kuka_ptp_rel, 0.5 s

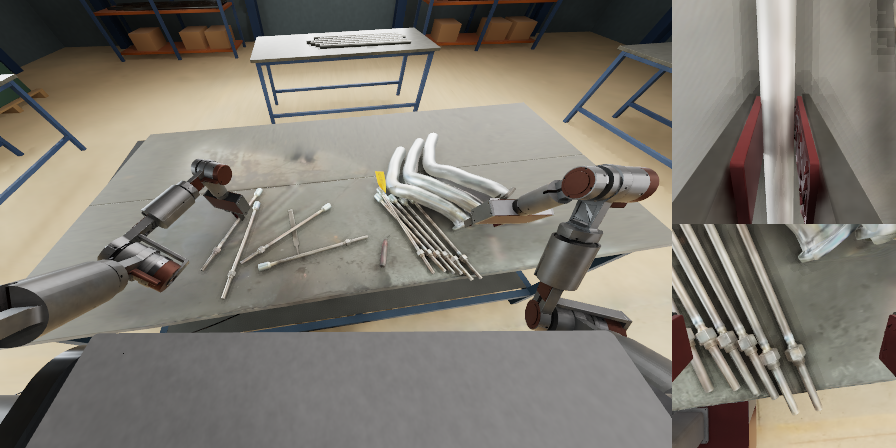R joints 127 -69 -80 -109 21 127 -4, 470 -455 203, 37 -1 -93, 0 -100 1, 84. L joints -131 -76 126 -57 -31 81 -3, 655 446 17, 10 -3 -99, -30 -95 0, 13. Torso joints 216. Base. Head 0 54. Camera 60 5 766, 59 1 -81, 0 -100 -2

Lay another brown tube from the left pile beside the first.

L: PTP_REL {A1 0.41, A2 1.75, A3 -0.53, A4 -8.03, A5 -0.36, A6 5.97, A7 -3.58}
L: GRIP(0.0)
